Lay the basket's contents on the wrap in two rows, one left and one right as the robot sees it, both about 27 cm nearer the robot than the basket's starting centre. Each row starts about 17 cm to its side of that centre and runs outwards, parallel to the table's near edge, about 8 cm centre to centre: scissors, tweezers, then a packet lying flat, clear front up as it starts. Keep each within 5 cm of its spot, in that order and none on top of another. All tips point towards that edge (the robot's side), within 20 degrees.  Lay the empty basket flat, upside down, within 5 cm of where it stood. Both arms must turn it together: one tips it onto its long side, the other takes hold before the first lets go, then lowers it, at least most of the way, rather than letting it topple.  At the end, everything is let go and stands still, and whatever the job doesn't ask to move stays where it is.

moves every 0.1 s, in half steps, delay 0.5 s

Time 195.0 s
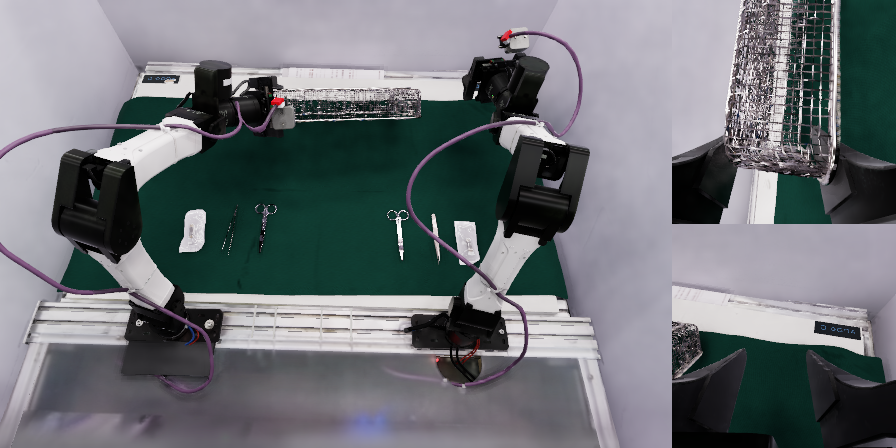C563 R593672439485519597599500516060 L481671414576538552507575434068

R497494499 L517506467537526495490
R500496500 L513516468537526495490
R500496500 L509526470534528494490
R476498499498498501500 L505542475533528495490
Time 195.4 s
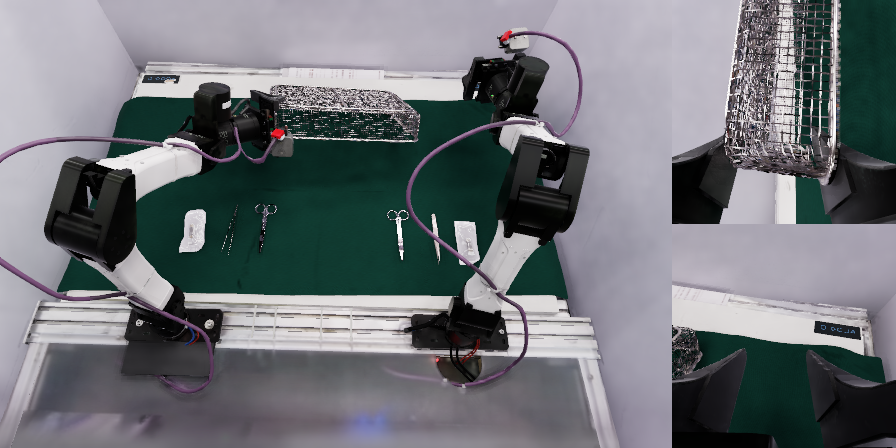C563 R593672439485519597599500516060 L480675410578533554497587450068

R451502498495496503500 L499558479530528495490
R423506495492496503500 L495564482524526494490
R409508488488496503500 L494568483519526492490
R413510483485498503500 L495566484513524494490
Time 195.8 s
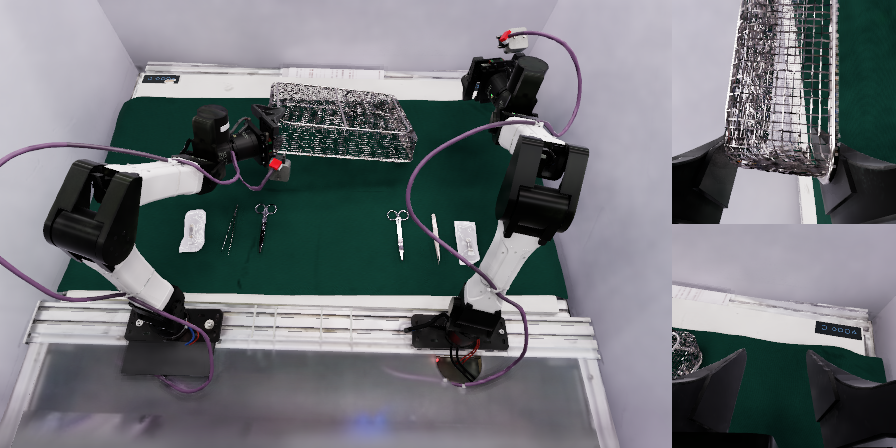C563 R593672439484519597599500516060 L480679405580527553489594469068

R419510474485500503500 L497560485504520495509
R425510470484500501500 L504554483496516498500
R425512465482502502500 L505550482493514500500
R451510472485502503500 L507522488496512498500
